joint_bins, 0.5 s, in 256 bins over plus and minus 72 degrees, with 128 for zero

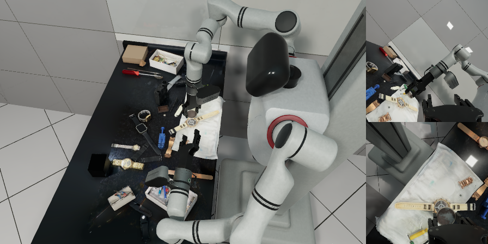R joints 69 81 -141 -96 -100 -81 126, 291 -116 79, 0 3 -100, 77 64 2, 48. L joints -17 -94 101 51 44 97 -116, 267 88 206, 0 -100 0, -64 0 77, 58. Camera 211 563 966, 10 -57 -82, -98 -17 0

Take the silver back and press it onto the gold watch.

128 131 125 130 124 129 129 153 128 128 128 128 128 128 128 236
